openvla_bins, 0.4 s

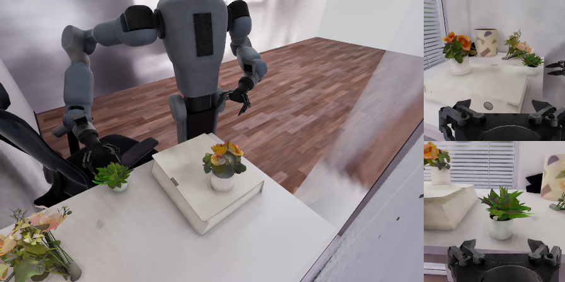R -373 106 764, 65 66 -37, -73 42 -53, 89. L 61 -119 862, -50 75 -42, -85 -33 41, 103. Camera 592, 0 -78 -63

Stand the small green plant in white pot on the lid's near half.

151 150 111 128 127 128 218 128 128 128 128 128 128 254
